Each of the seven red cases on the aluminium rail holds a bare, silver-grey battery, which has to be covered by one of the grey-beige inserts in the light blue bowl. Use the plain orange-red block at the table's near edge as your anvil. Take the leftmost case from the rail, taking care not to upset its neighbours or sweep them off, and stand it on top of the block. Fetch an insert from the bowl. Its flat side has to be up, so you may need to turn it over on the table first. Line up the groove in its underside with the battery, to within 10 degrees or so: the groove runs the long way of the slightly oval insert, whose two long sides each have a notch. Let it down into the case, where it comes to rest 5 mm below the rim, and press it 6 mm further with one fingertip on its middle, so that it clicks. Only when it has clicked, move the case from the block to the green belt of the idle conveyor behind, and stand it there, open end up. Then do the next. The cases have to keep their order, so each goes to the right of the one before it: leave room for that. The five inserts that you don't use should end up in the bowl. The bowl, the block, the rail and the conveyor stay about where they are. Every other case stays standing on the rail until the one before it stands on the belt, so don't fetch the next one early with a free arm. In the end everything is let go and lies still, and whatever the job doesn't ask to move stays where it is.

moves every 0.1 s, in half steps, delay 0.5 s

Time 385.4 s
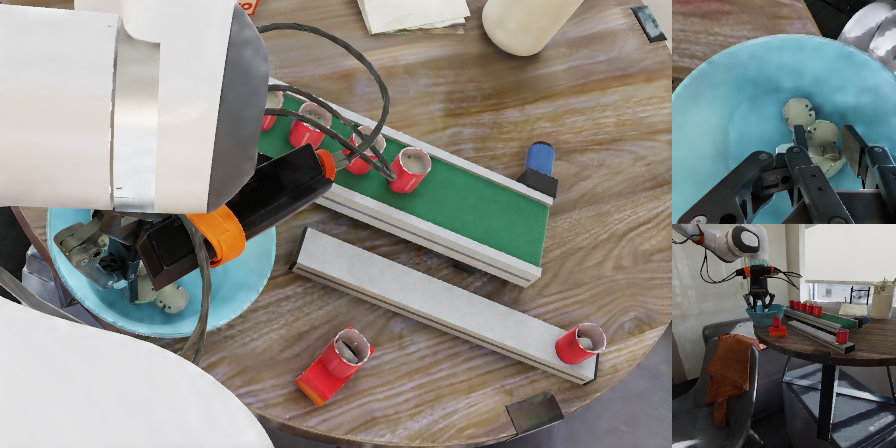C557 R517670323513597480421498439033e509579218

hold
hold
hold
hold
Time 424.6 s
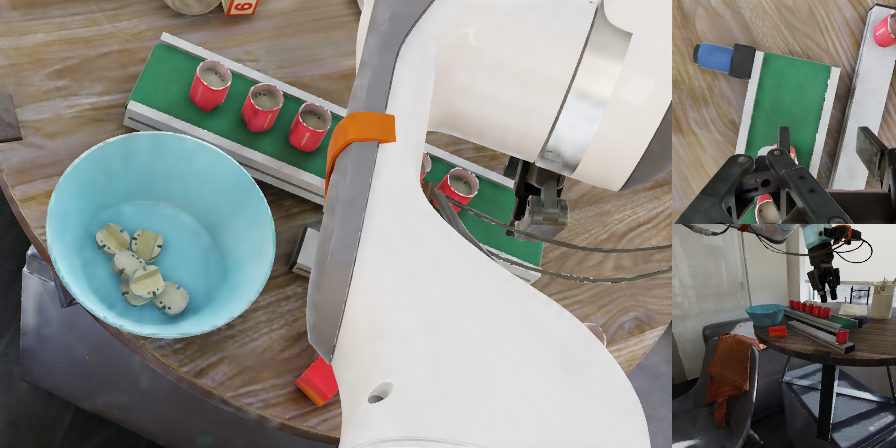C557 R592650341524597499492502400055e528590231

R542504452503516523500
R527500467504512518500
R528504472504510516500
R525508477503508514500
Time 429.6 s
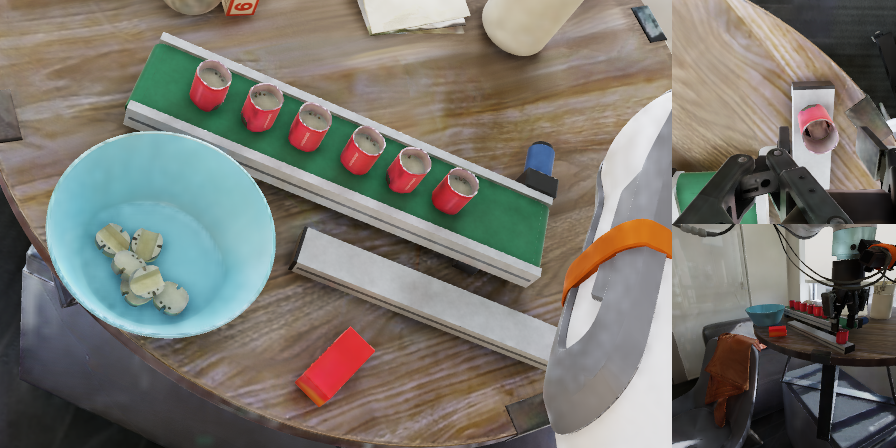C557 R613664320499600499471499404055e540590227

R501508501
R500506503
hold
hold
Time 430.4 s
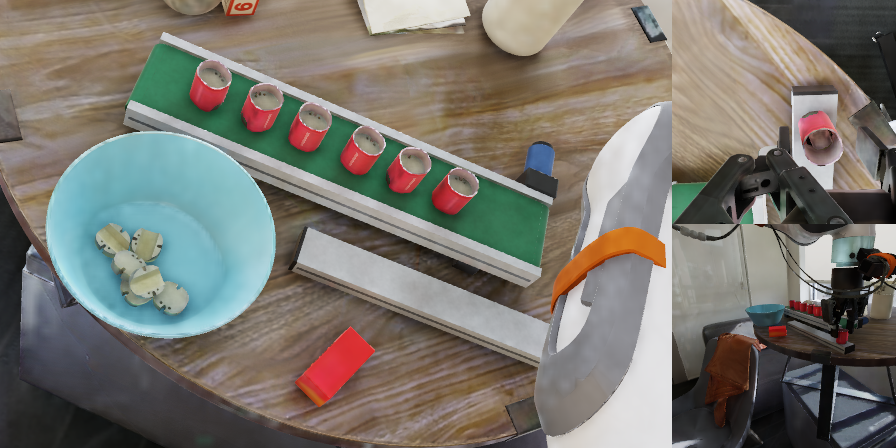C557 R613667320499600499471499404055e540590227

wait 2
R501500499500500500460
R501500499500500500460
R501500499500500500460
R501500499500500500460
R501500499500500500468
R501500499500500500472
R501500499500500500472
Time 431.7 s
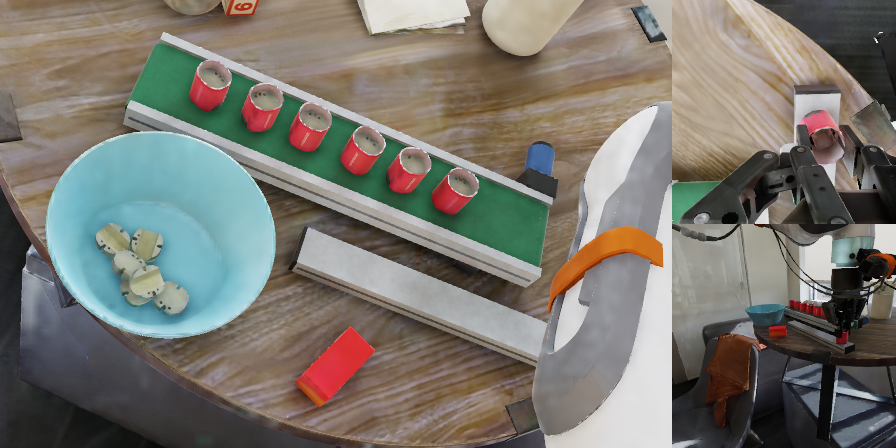C557 R613667320499600499472499404028e540590227

hold
R500492500
R500484500
R499470501
R499458501
R486450497
R473448496
R448452490
R425456488
R429470486
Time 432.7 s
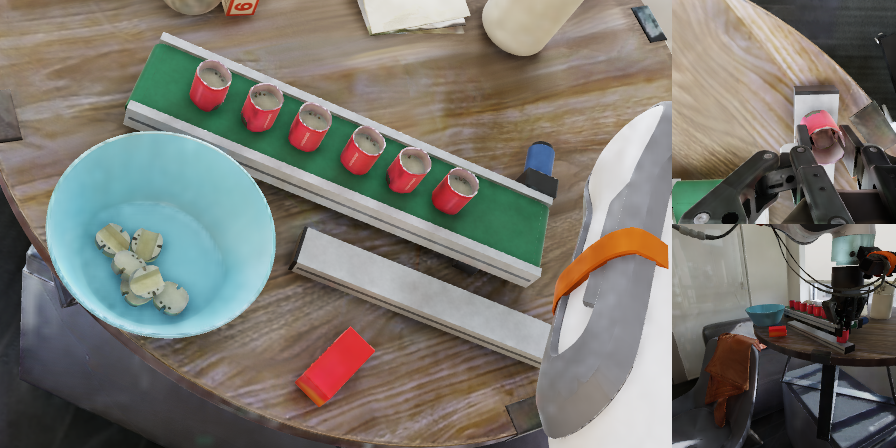C557 R614665320500600500471500404028e540590226

R418478478493502499490
R414486471493504499490
R409488469494504497490
R405490471496506496490
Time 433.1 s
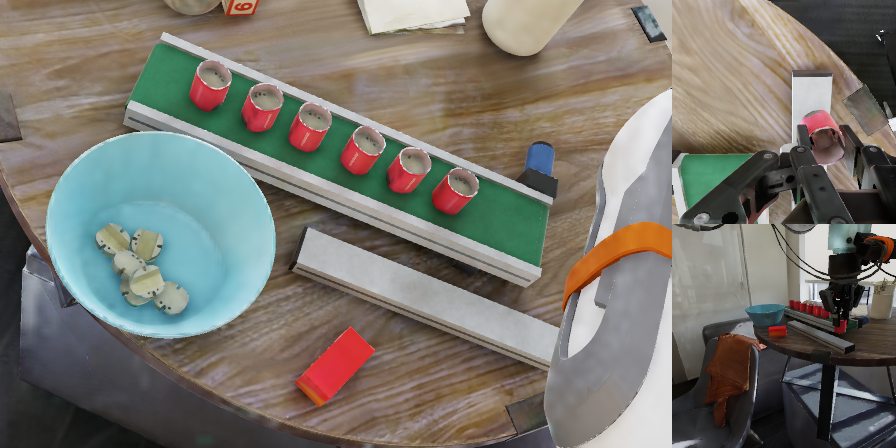C557 R609658321499600502473502404028e537587224

R404492472497506494490
R405496471497506494490
R405500471497504494490
R407504472497504494490
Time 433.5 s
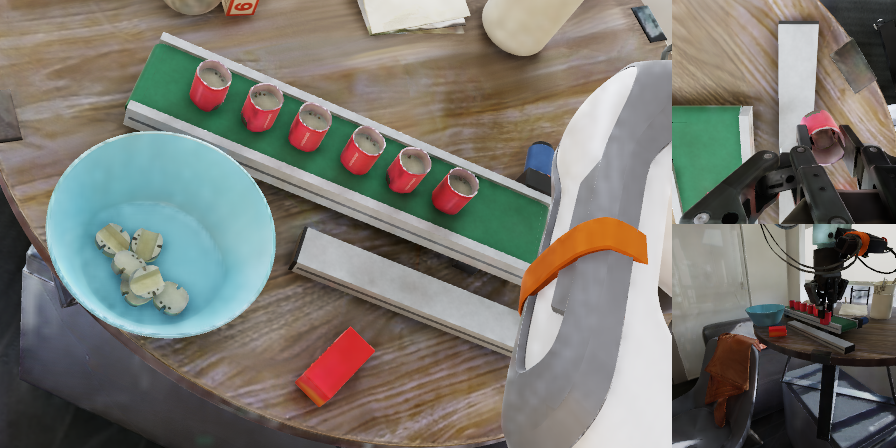C557 R597655319498600501474500403028e532582219

R421504475497506494490
R424508475499506496490
R428510476500506494490
R450508482500506494490
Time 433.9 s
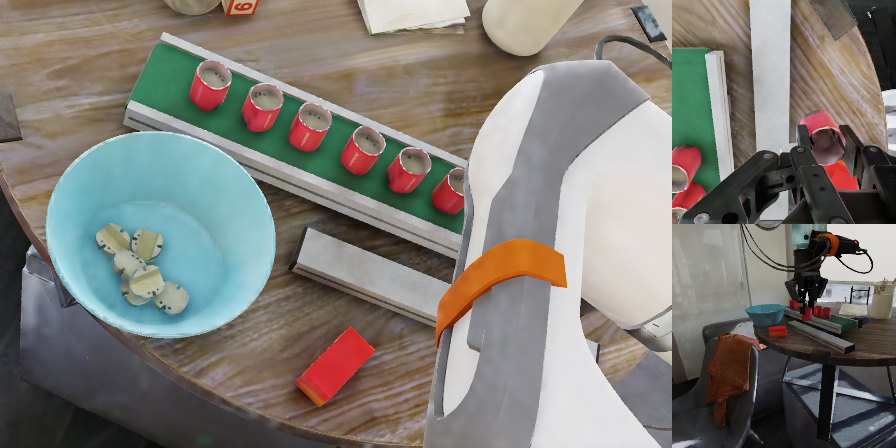C557 R582655317498600500474500403028e527577212

R456510482499506493490
R463510486499506493490
R474508489499506493490
R477512492500506494490
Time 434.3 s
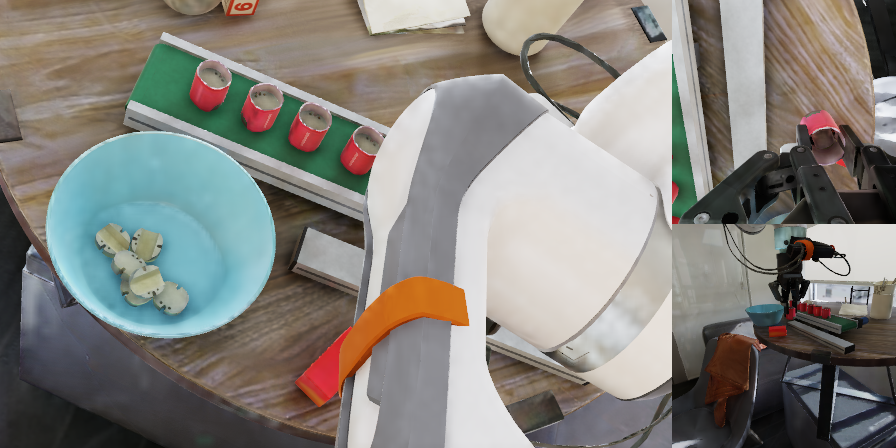C557 R568656314497600500474499403028e523574206

R482512493500506494490
R489510494500504494490
R493512496499504493490
R497512500499506493490
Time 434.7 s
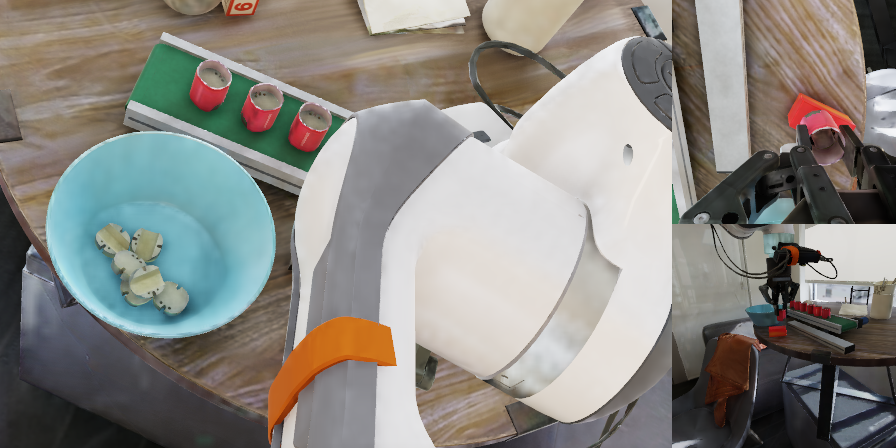C557 R561658312497600500474499403028e521572202

R500510500497506494490
R504510501499506496490
R506510503500506494490
R507510504500506494490
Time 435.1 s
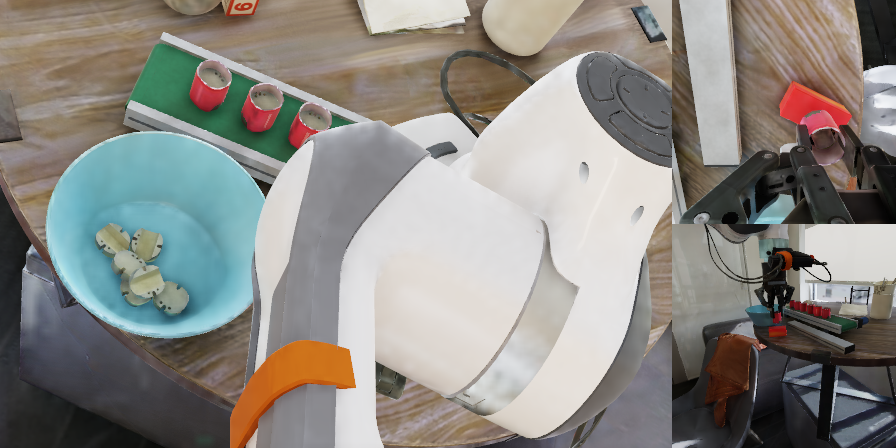C557 R557661311497600500474499403028e520572200

R507510504500506494490
R507506504499504496490
R507500504499504496490
R509498506499504496490
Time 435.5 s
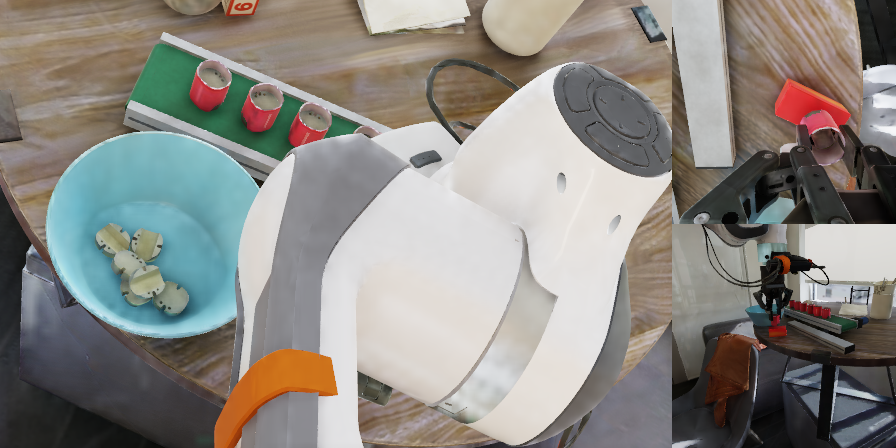C557 R556663311498600500474499403028e520572200

R509498506499504496490
R509498506499504496490
R509498506499504496490
R509498506499504496490
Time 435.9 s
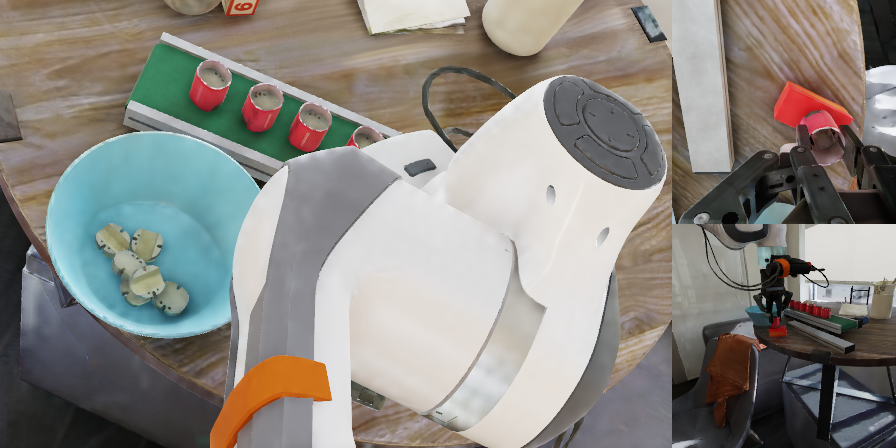C557 R556665311498600500474499404028e520572200

R509498506499504496490
R506498506
R506498506
R504498507
R503498506
R501500504
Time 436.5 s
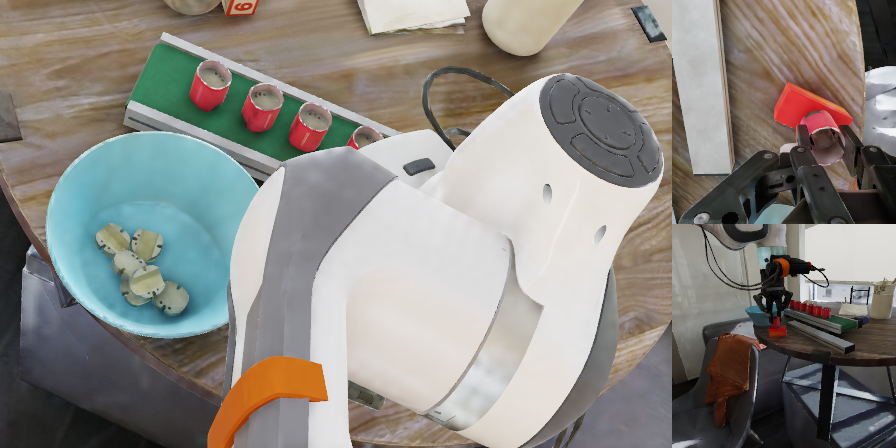C557 R557665311499600500473499404028e520572200

hold
hold
hold
hold
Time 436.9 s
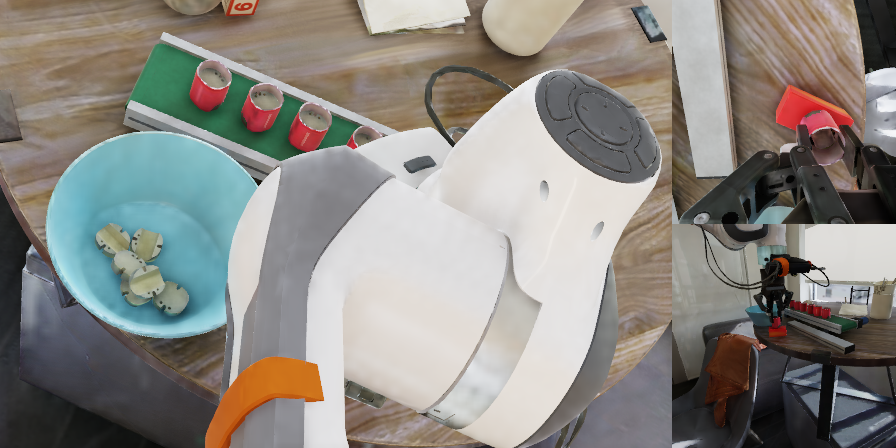C557 R557664311500600500472500404028e520572200

hold
hold
R500498497500500500526
R500498497500500500526
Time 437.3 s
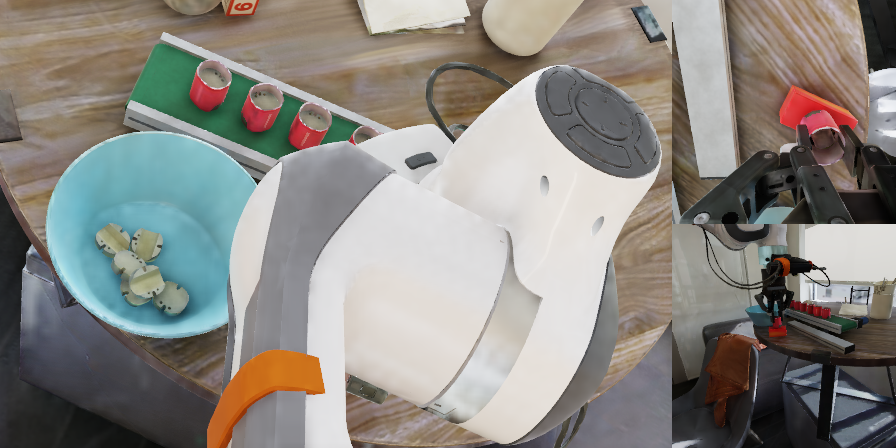C557 R557664312500600500472500404028e520572201

R500498497500500500526
R500500497500500500518
R499500496500500500509
hold
hold
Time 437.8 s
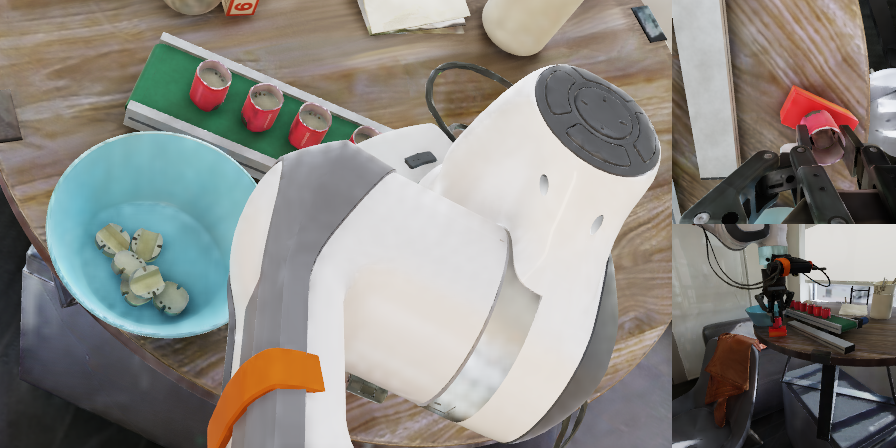C557 R557664312500600500472500404036e520572201

hold
hold
hold
hold
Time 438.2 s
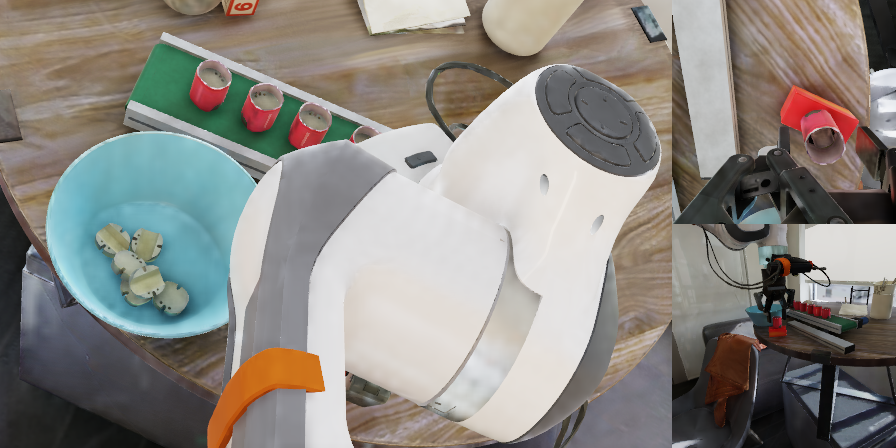C557 R557664312500600500472500404055e520572201

hold
R499492496
R499484496
R499466499
R500452500
R496440504500502503500
R492438509
R483446514500510508500
R473456521500516514500
R455468531499526524500
R439476538499532533500
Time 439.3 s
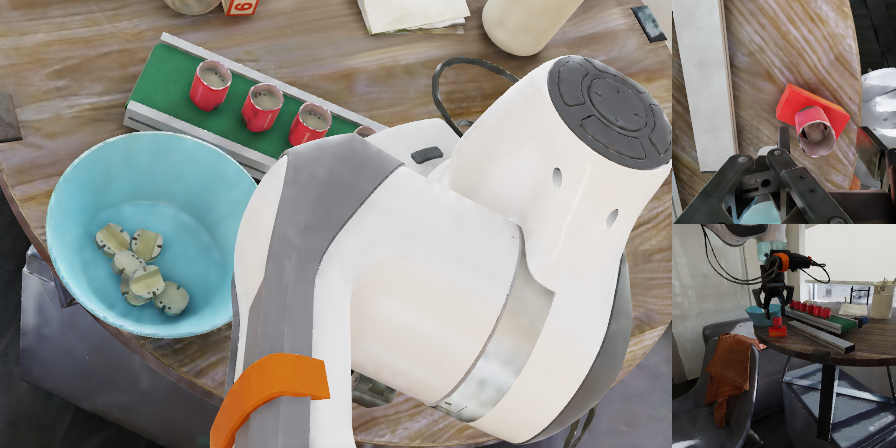C557 R557659311500600499471499404055e520571199

R425488550497536537487
R420500558495538537487
R414512564495538537490
R410520568492536537500
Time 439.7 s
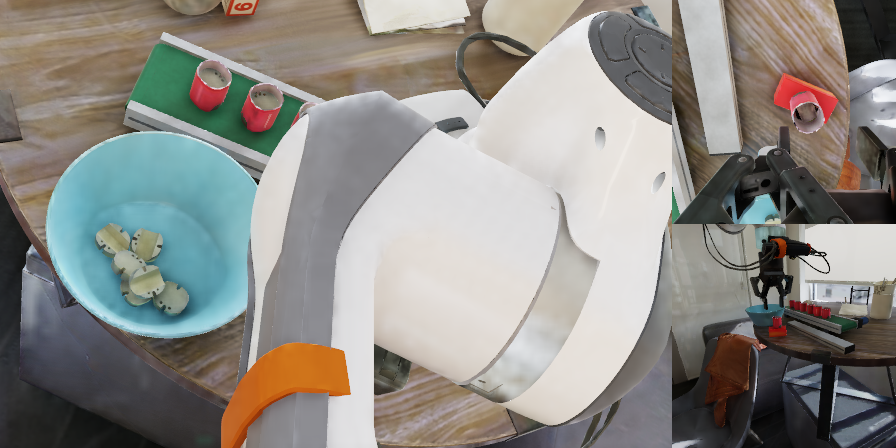C557 R555652311496600499465498406055e519571199

R434518555494526528500
R435522554493524527500
R430524554492528528500
R424526554492528528500
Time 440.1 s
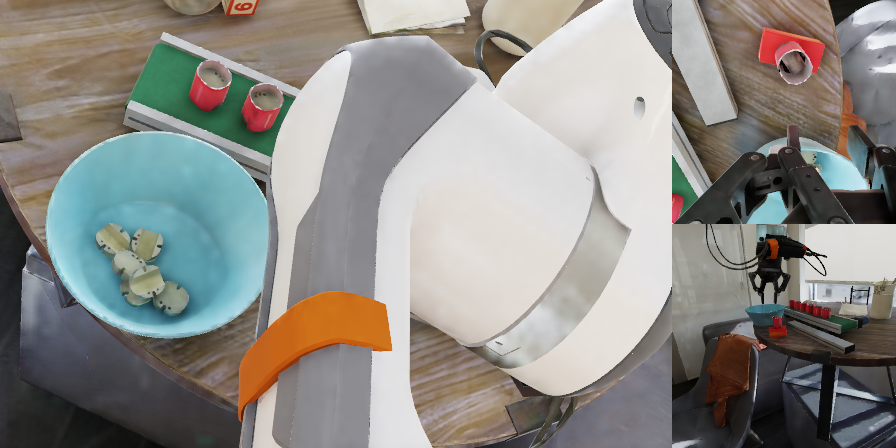C557 R544650315480598499449489415041e520572202

R424530554492526528500
R432534551493522524500
R441534548494518520500
R459524544499512516500
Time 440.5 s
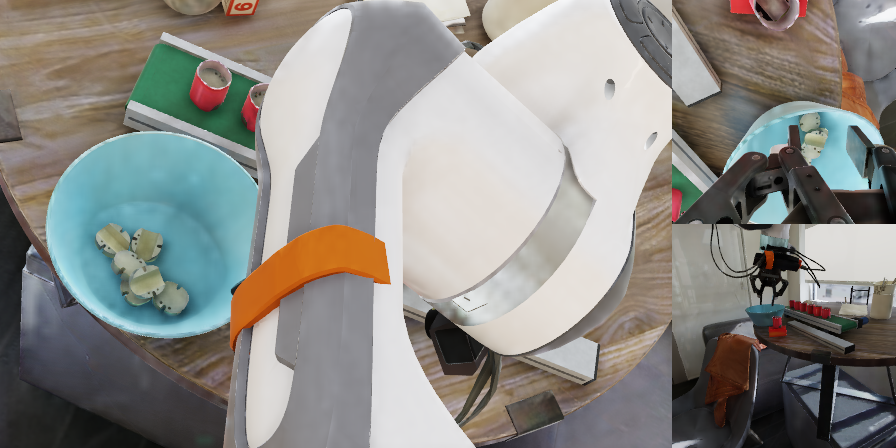C557 R534654320468595499439478424041e520574207

R466524543503510511500
R473522541503508508500
R476518538504508507500
R479520535504506507500
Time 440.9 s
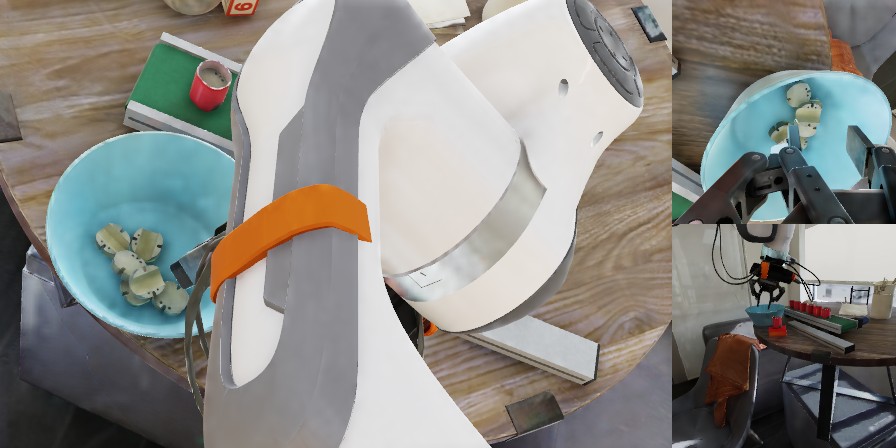C557 R523659323458591497434467432041e520575211

R482520533506504506500
R485520530506504506500
R485520527506504506500
R483522526506504506500
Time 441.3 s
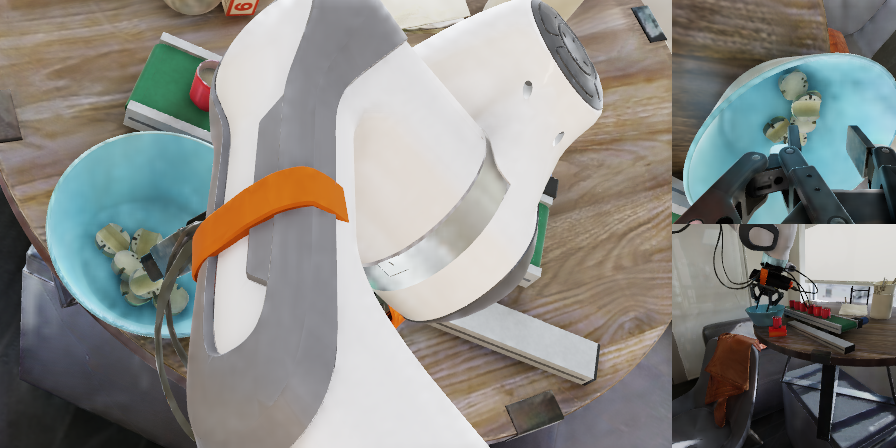C557 R519662325455589497433464435041e520577213

R485522524506504506500
R485520521506504506500
R487516521506504506500
R490512521506504506500
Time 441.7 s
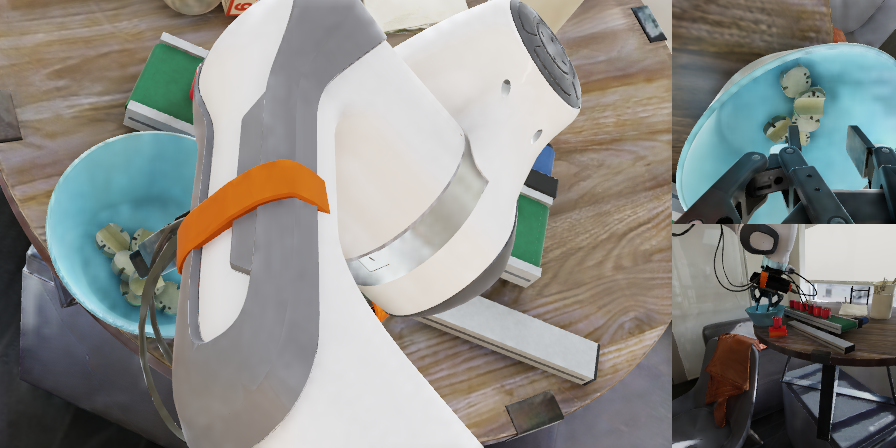C557 R518664326455589497433464435041e519577215

R490508521506504506500
R492508523506504506500
R492508523506504506500
R492508523506504506500
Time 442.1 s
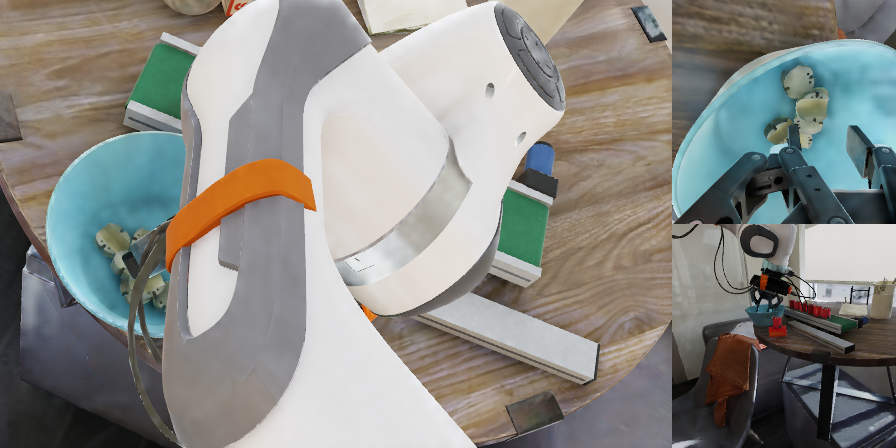C557 R517666327455589497433464435041e519577215

R494508517504504504500
R497506511
R500502506
hold
hold
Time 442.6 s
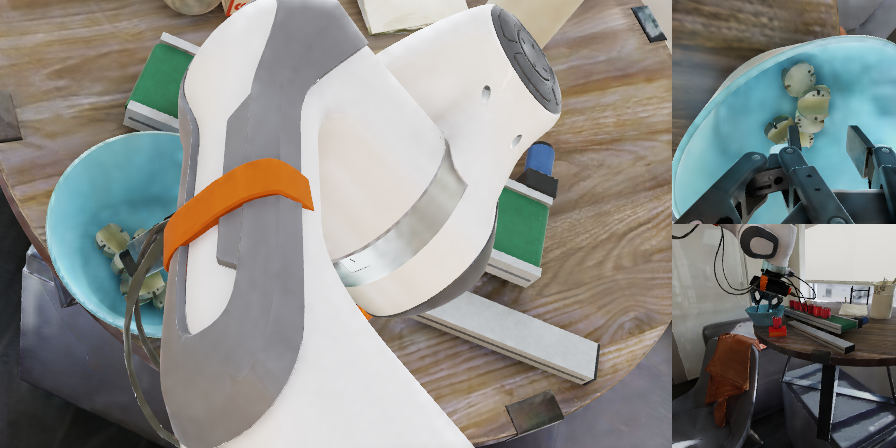C557 R516666328454589498433464436041e519578216

R501498499
R501498499
hold
hold
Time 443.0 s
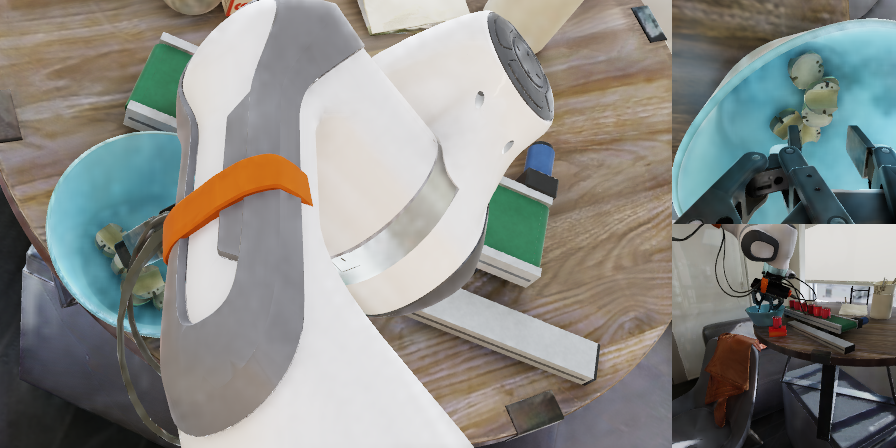C557 R515667330453588500432464436041e519578216

hold
hold
hold
hold
hold
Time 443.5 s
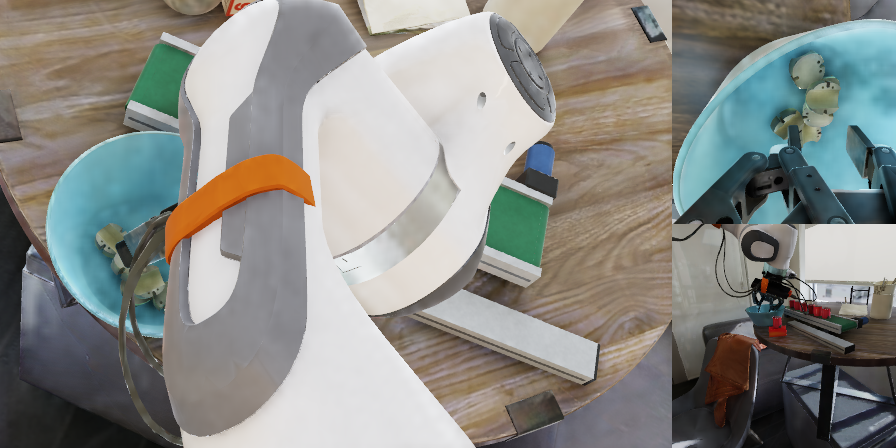C557 R516667330453588500432464436041e519578216

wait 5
R497504497500498500491
R494510497500498500491
R492516497500498500493
R492520497
R490524499
R492524500
R493520501
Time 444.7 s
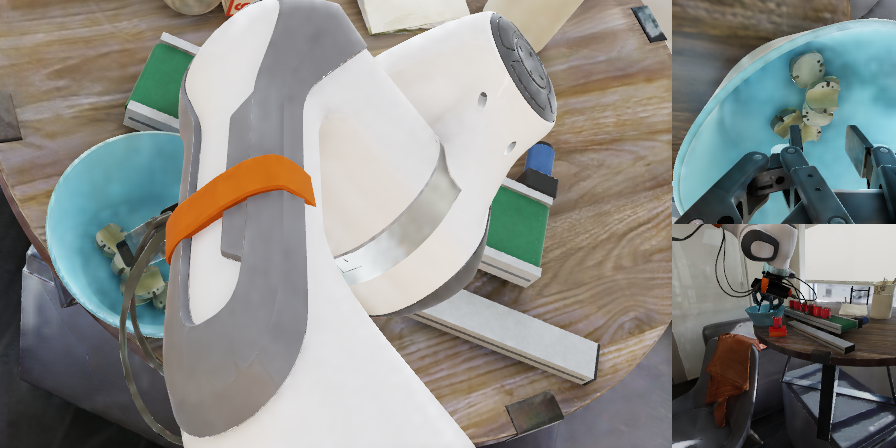C557 R515667330453588500433464435032e519578216

R496514501
R497510503
R497508503
R497508503
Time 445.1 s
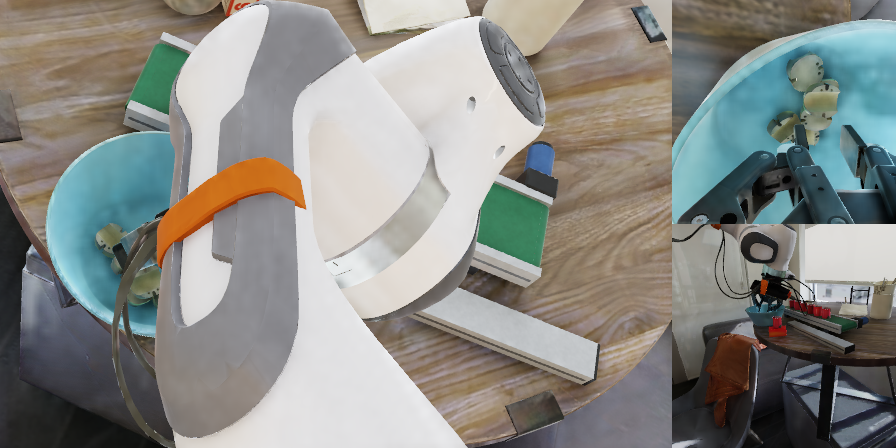C557 R514669329453588499433464435032e519578216

R499508501
R499508501
R499506501
R499504501
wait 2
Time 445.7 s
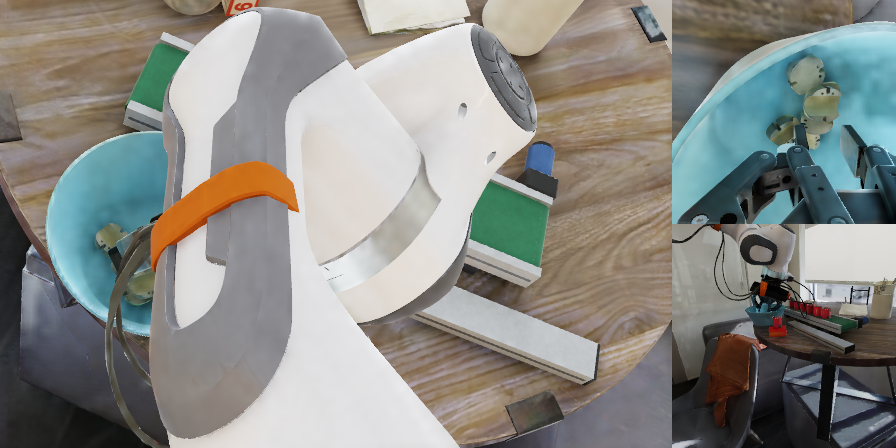C557 R514670329453588499433464435032e519578216

hold
hold
hold
hold
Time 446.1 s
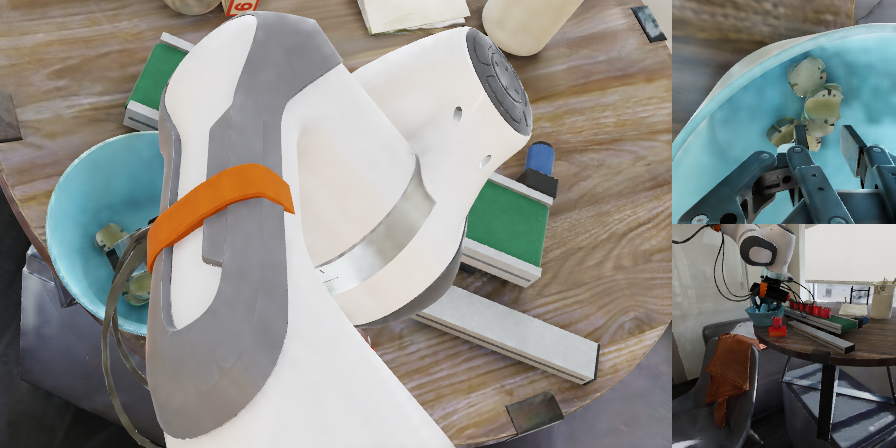C557 R513671329453588499433464435032e519578217

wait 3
R497504503
R496508504
R497508503
R497508503
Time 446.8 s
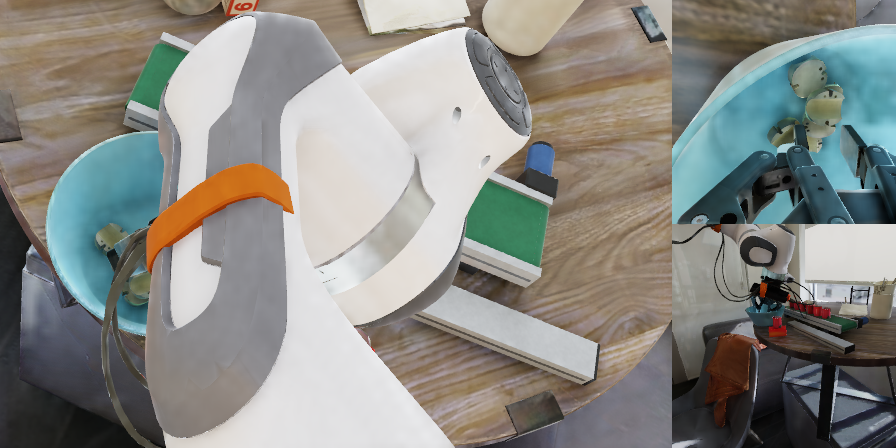C557 R513671329453588500433464435032e519578217

R499506501
R499506501
R499506501
R499506501
R499506501
R499506501
R496510501
R494516500
R494514500
R496514499
R496514499
R497514497
R497514497
R497514497
R497514497
R497514497
R499508499
R500500500
hold
R499498501
R496498504
R494498506
R494498506
R496498504
R497498506
R499498504
R499498504
hold
